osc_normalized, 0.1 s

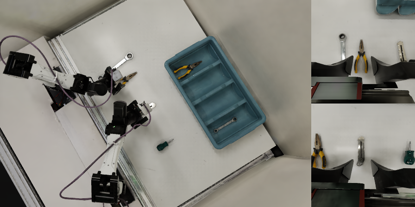R 280 -47 74, 70 2 -71, 3 -100 0, 60. L 285 154 75, 87 1 -50, 2 -100 0, 64. Camera 294 -176 1340, 6 10 -99, 85 -52 0

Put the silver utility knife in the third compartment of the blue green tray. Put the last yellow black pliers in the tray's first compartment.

[0.002, -0.001, -0.001, 0.001, -0.004, 0.000, -0.43, 0.002, 0.000, 0.004, 0.001, -0.004, 0.002, -0.51]
